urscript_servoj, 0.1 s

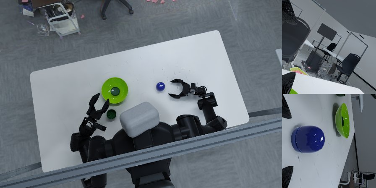R joints 11 -41 8 -66 -29 -33 67, 332 -283 30, 41 86 -31, 90 -44 0, 92. L joints 39 14 23 -123 -27 -45 -24, 334 178 258, 76 -64 0, -32 -38 -87, 92. Camera 53 -3 1477, 19 -4 -98, -23 -97 0
servoj([0.1877, -0.7142, 0.1349, -1.1457, -0.5042, -0.5781, 1.1697]) # right
rq_move(0) # right
servoj([0.6878, 0.2413, 0.3983, -2.1398, -0.4733, -0.7837, -0.4265]) # left
rq_move(1) # left

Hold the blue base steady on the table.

servoj([0.1884, -0.7092, 0.1391, -1.1530, -0.4949, -0.5737, 1.1615]) # right
servoj([0.6862, 0.2450, 0.3971, -2.1388, -0.4711, -0.7848, -0.4284]) # left
rq_move(0) # left
